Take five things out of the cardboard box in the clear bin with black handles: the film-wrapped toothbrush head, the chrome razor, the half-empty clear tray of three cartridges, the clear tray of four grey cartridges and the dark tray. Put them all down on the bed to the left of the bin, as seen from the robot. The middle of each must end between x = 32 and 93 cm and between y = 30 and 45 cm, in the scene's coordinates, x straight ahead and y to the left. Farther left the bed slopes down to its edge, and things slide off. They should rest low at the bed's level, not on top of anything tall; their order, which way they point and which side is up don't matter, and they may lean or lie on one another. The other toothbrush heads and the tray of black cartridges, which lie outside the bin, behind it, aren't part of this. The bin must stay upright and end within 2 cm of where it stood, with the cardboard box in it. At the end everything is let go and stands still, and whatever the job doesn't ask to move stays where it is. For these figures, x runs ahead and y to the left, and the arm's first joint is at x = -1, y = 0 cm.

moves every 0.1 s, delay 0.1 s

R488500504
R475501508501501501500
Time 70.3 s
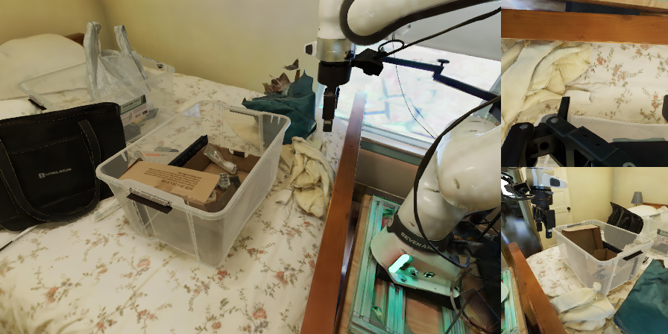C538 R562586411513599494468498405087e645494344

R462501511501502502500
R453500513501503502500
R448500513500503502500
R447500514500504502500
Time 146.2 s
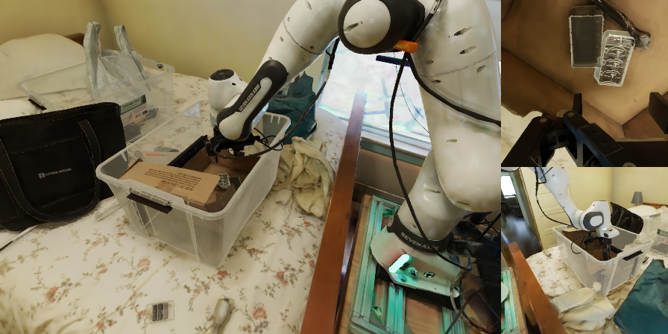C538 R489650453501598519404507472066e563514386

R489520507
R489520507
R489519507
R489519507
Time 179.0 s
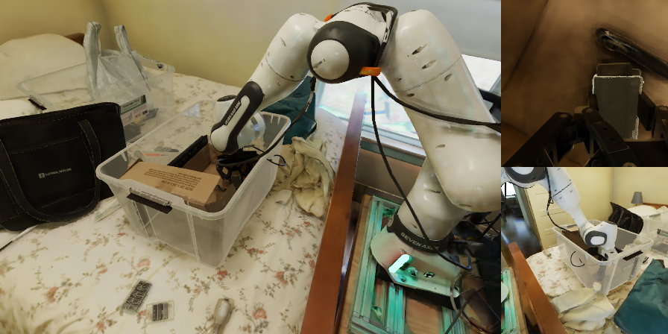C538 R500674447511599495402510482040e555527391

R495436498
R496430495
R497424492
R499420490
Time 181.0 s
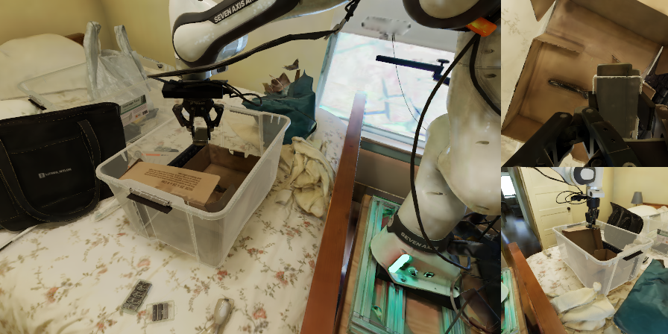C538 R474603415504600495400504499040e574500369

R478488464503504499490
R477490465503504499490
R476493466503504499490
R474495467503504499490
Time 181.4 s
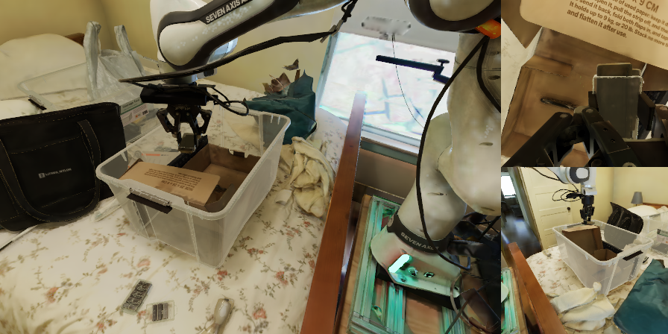C538 R467601402503600495400503503040e573500366

R473496467503504499490
R472496467503503499490
R471496467503503499490
R471495467503504499490
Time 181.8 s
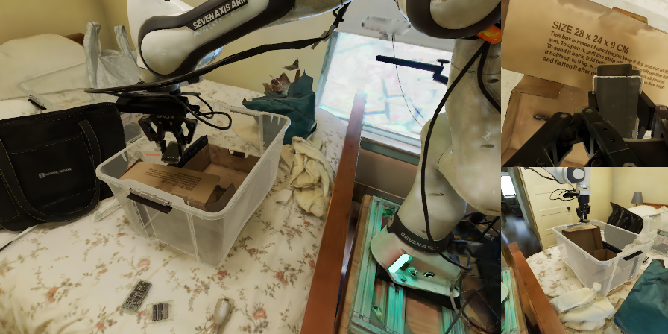C538 R459601391502600496400502507040e570502363

R471495467503504499490
R472495467503504499490
R472495467503504499490
R471495467503504499490
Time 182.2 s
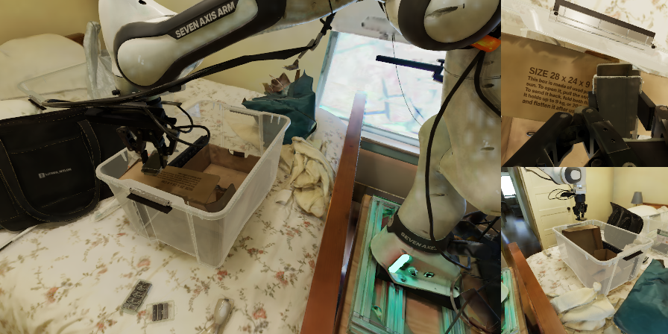C538 R451601379500600497401501511040e565505360

R471495467503504499490
R470495467503504499490
R470497467503505499490
R470499467504505500490
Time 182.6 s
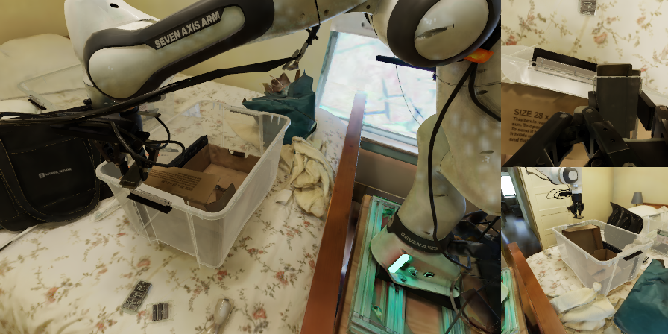C538 R443601367499600497401500515040e561509357

R470502467504506500490
R470504467504506500490
R470507468504507500490
R470510470504507500490
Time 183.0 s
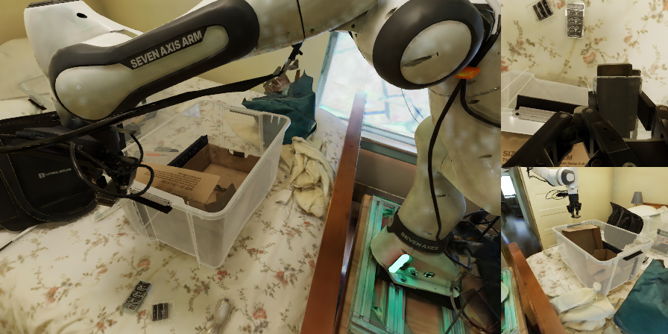C538 R435603355498600499402498520040e555515353

R471515472504506500490
R472519474504505500490
R474524477504504500490
R476528479503504500490
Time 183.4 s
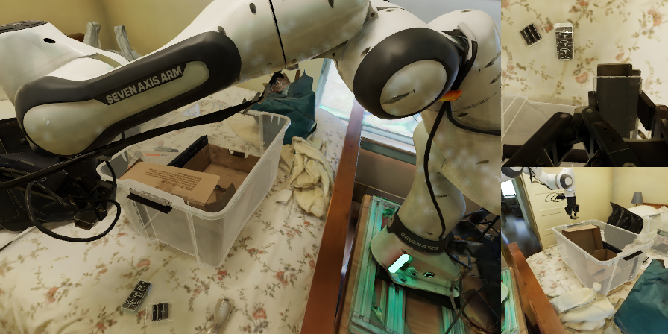C538 R428609345497600500403497526040e549523349

R479532484503504500490
R481535487503504501490
R483537491503505502490
R484539494503505503490
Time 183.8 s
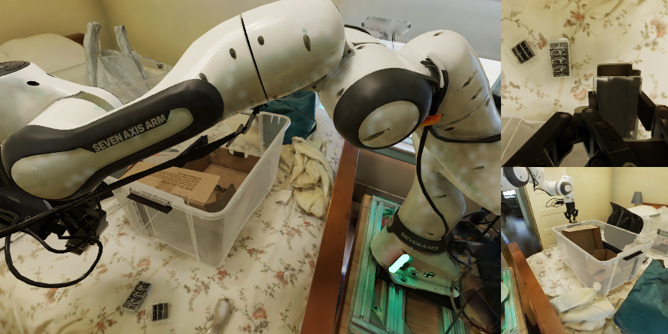C538 R424621339498600502404497529040e544532346

R487540498503504503490
R489540501502503502490
R491540503502502502490
R492540503502501502490
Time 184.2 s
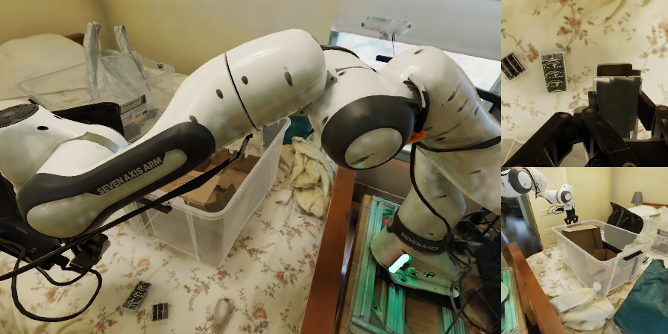C538 R423637337497600503405496532040e541540344

R492540502
R492540501
R492540500
R492539500
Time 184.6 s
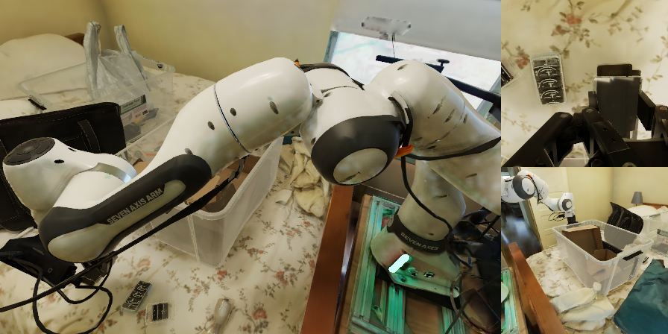C538 R423649338497600504406496532040e539546344

R491527499
R491523499
R491519498
R491517498
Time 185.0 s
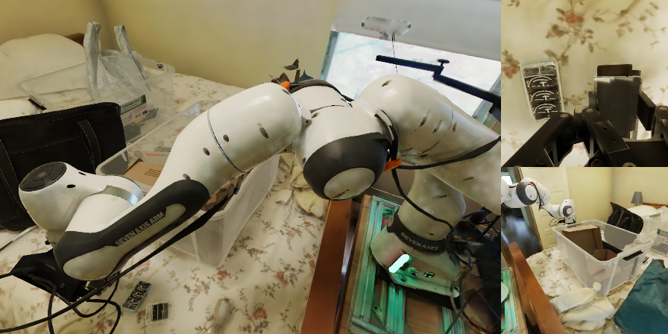C538 R423660338497600505405496532040e537552344

R491515498
R492513498
R492510498
R492507498
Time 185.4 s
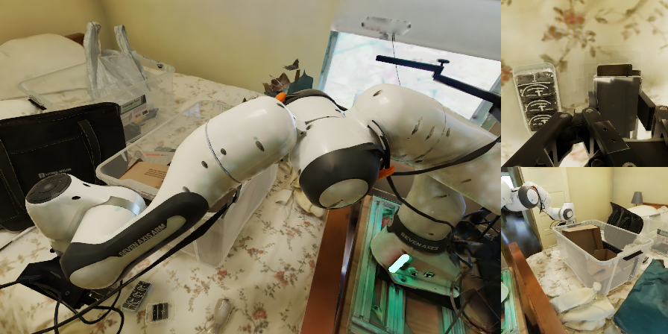C538 R423666338497600505405495532040e536556344

R492505498
R492505498
R492505499
R492505499
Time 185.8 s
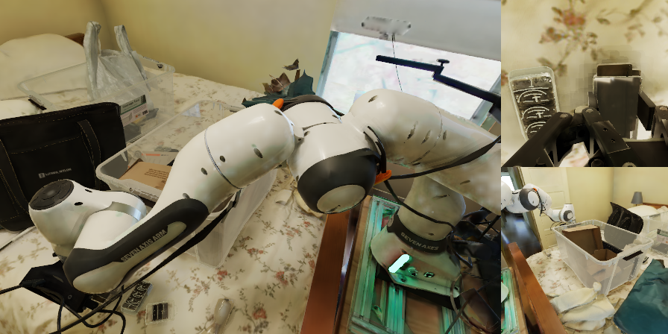C538 R423669338497600506405495532040e536559343

R492502499
R492500499
R492497499498502502521
R493496499498502502521
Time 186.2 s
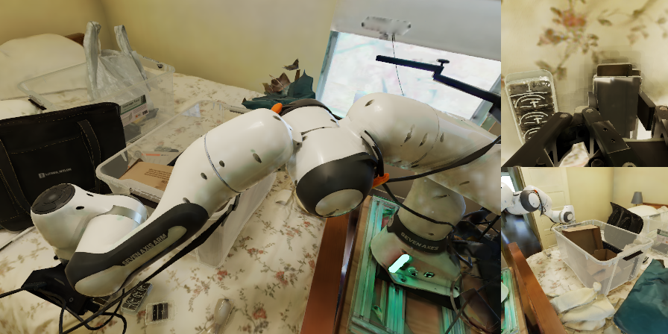C538 R422671338497600506405495532040e536561344

R493496499498501502521
R494496499498501501514
R495497500499501501505
R497498500
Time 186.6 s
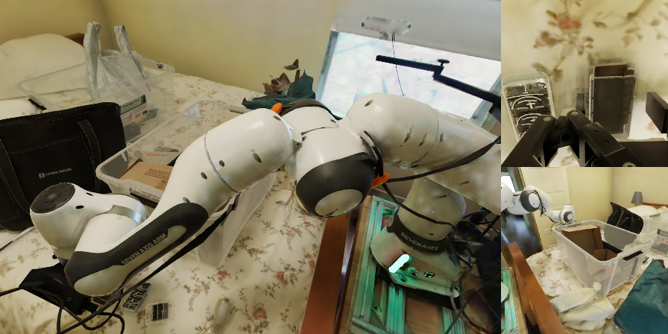C538 R421670338495600505406494533061e536561344

hold
hold
hold
hold
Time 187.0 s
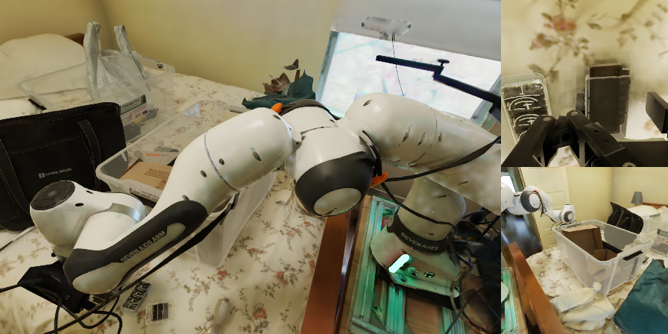C538 R421670338495600504406494533061e536561344

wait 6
R500484500
R500467500
R501445501
R505426502
R509415503
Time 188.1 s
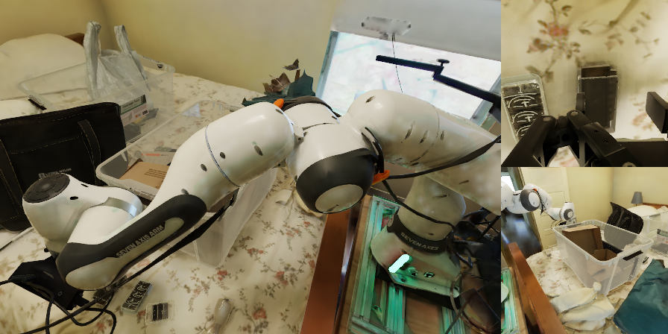C538 R418663337493600504406492533061e536558344

R513412504501500497500
R517414505501497496500
R519417505501494496500
R523421511501488496500
